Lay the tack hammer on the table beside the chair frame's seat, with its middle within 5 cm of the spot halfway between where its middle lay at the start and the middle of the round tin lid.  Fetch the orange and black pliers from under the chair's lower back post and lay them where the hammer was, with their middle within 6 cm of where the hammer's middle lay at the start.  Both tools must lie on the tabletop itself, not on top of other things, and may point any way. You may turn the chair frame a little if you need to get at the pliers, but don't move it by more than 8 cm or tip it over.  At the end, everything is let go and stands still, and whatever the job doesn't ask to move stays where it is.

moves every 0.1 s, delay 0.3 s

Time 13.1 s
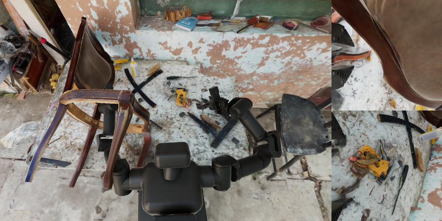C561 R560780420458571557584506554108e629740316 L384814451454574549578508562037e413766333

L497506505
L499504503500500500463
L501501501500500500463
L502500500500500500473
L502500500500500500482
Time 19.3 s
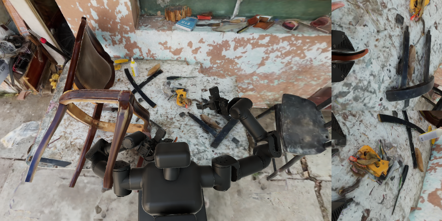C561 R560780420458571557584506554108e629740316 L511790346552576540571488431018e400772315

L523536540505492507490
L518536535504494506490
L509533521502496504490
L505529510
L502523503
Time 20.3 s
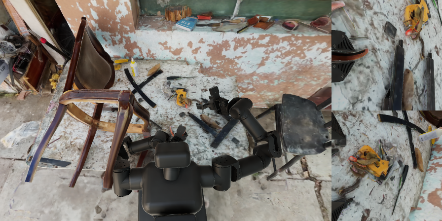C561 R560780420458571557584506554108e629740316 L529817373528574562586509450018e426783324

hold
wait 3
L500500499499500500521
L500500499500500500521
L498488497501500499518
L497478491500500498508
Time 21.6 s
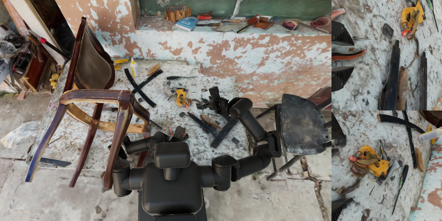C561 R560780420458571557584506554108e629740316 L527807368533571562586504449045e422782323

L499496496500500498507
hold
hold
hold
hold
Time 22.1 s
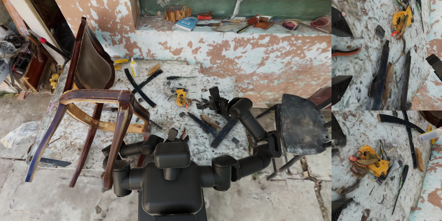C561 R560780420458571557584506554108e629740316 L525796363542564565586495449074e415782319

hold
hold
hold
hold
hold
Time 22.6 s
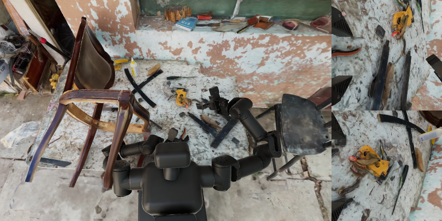C561 R560780420458571557584506554108e629740316 L525796363542564564586495449075e415782319

hold
hold
hold
hold
hold
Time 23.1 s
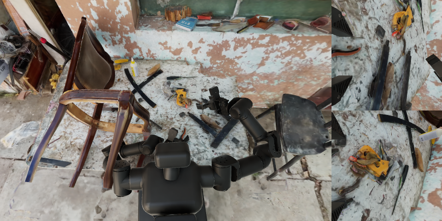C561 R560780420458571557584506554108e629740316 L525796363542564564586495449075e415782318

done
